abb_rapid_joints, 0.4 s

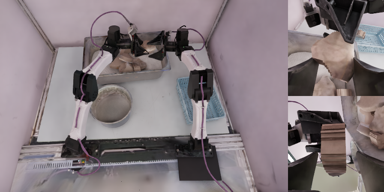R joints 7 135 114 -5 -69 74, 519 -73 236, 21 97 -15, -17 -12 -98, 83. L joints -20 142 128 3 62 -2, 533 -49 230, 13 -99 -8, -97 -14 20, 64. Camera -158 -29 966, 46 -1 -89, -1 -100 1
T_ROB_R: MoveAbsJ [6.8,134.6,113.8,-5.3,-69.4,73.6], vmax, fine, tool0;
T_ROB_R: g_MoveTo 83.1;
T_ROB_L: MoveAbsJ [-20.1,142.1,127.7,3.4,62.2,-2.2], vmax, fine, tool0;
T_ROB_L: g_MoveTo 63.6;

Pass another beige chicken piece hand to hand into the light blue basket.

T_ROB_R: MoveAbsJ [9.2,137.8,118.2,-1.5,-66.0,77.0], vmax, fine, tool0;
T_ROB_R: g_MoveTo 82.7;
T_ROB_L: MoveAbsJ [-20.1,141.9,127.9,3.3,62.0,-2.1], vmax, fine, tool0;
T_ROB_L: g_MoveTo 52.8;
